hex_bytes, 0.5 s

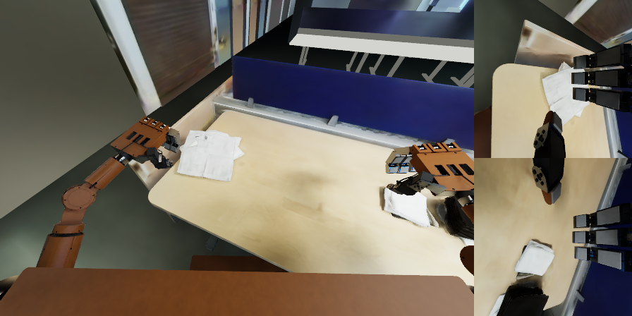R 577 499 333, 0 100 0, -82 0 -57, 59, tips -131 -49 135, -159 -115 131, -137 -145 129, -115 -171 116. L -288 502 455, 0 100 -1, -37 1 93, 59, tips -133 58 130, -152 124 128, -127 151 128, -102 175 116. Base. Head 0 49. Camera 732, 0 74 67, 100 1 0

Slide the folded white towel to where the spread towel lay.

8008008008008008007D180080080080080080080080080080080080080080080080080080086180080080080080080080080080080080080079C6E3800800800
